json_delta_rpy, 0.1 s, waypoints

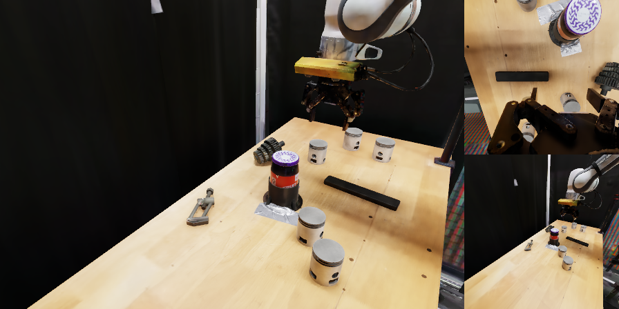R 620 -73 184, 0 0 -100, 100 -8 0, 88. Camera 412 612 475, 53 -69 -48, -80 -60 -3

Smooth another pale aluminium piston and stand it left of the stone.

{"arm": {"position": {"x": 19.8, "y": -19.8, "z": -17.5}, "rotation": {"roll": 0.0, "pitch": 0.2, "yaw": 0.3}}}
